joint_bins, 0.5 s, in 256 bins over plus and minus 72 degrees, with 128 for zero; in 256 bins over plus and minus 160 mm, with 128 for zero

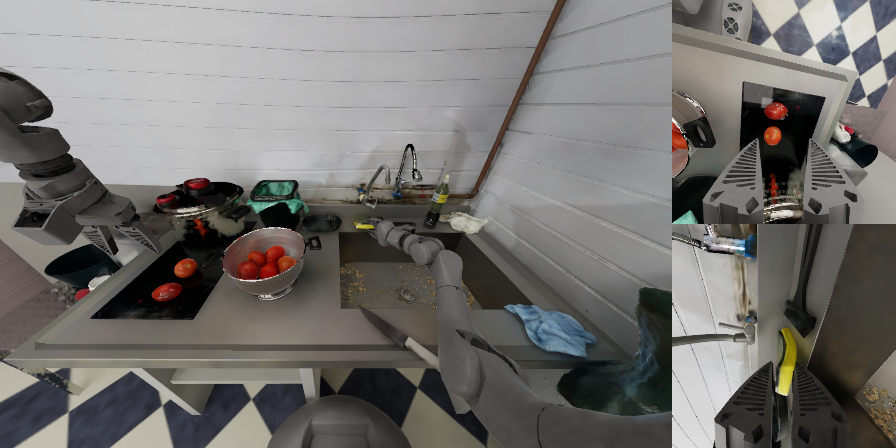R joints -28 5 18 -77 84 -42 -24, 792 -132 33, 87 41 -28, -25 -12 -96, 34. L joints -138 86 175 -92 19 -78 -77, 420 537 192, 25 18 -95, -20 97 13, 84. Base. Camera 48 25 514, 84 -1 -54, 0 -100 1

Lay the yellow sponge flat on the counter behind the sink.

123 128 130 119 132 125 124 76 136 120 126 121 119 147 128 180 128 128 128
